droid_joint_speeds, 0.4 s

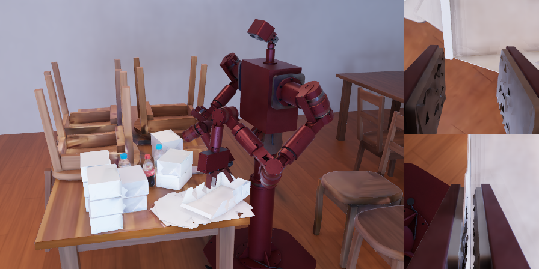R joints 143 -106 -139 -54 68 87 -70, 240 123 59, -35 54 -76, 84 54 0, 2. L joints 32 74 -40 -101 -52 120 1, 420 324 160, 12 4 -99, -87 -48 -13, 21. Camera 949 1677 903, -32 -88 -34, -94 34 0

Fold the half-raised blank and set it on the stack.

[0.00, 0.00, 0.00, 0.00, 0.00, 0.00, 0.00, 1.00, 0.18, 0.14, -0.48, 0.14, -0.10, 0.22, -0.97, 0.71]
